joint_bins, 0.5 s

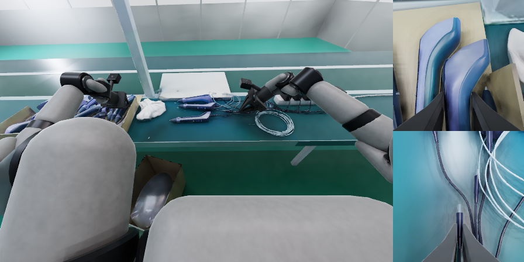R joints -29 50 -19 -115 8 38 -76, 540 -131 30, 8 62 -78, 99 -13 -1, 5. L joints -20 58 4 -101 59 64 -4, 596 415 33, 64 -5 -76, -7 -100 0, 26. Torso joints 440. Base. Camera 65 59 402, 69 2 -72, 1 -100 -2

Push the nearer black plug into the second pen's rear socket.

131 137 133 120 133 127 128 0 118 128 128 131 129 136 127 0 128 128 128 128
